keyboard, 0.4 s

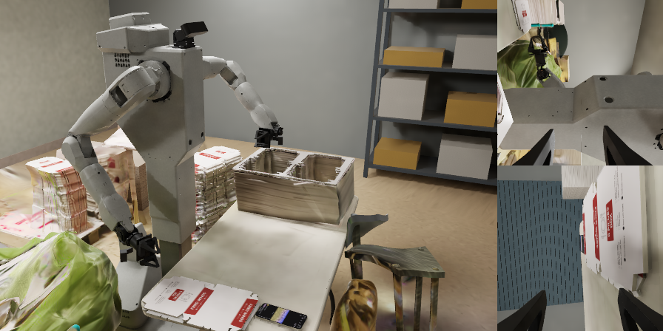R -345 913 1480, 69 14 -71, -10 99 10, 59. L 39 659 2143, -48 0 -88, 1 -100 0, 40. Camera 997, 0 34 94, 100 0 0

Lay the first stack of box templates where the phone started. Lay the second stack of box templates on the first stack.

esc
